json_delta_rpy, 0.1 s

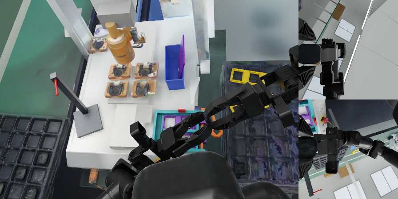R 330 -136 182, -6 97 -25, 43 25 87, 42. L 331 -122 177, 11 -92 37, -90 7 43, 49. Camera -1 -9 967, 50 3 -86, -25 -95 -18

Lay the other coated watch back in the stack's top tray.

{"right": {"grip": 0.00}, "left": {"position": {"x": -1.0, "y": 6.7, "z": -2.7}}}
